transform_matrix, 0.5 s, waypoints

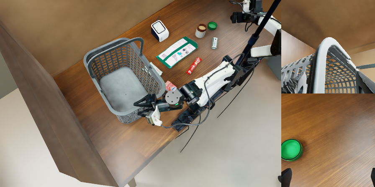R 254 -420 158, 63 -42 -66, -55 -83 0, 100. L 128 560 304, 60 75 -29, 50 -6 87, 57. Camera -178 797 1194, 36 -30 -89, -65 -76 -1
right matrix: 0.549 -0.555 0.625 0.254 -0.363 -0.832 -0.419 -0.420 0.753 0.003 -0.658 0.158; gripper: 0.100
left matrix: -0.631 0.495 0.597 0.128 0.660 -0.061 0.749 0.560 0.407 0.867 -0.288 0.304; gripper: 0.057

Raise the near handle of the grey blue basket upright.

right matrix: 0.550 -0.555 0.624 0.254 -0.364 -0.832 -0.418 -0.420 0.751 0.002 -0.660 0.158; gripper: 0.101
left matrix: -0.635 0.496 0.593 0.148 0.655 -0.061 0.753 0.556 0.410 0.866 -0.286 0.304; gripper: 0.056
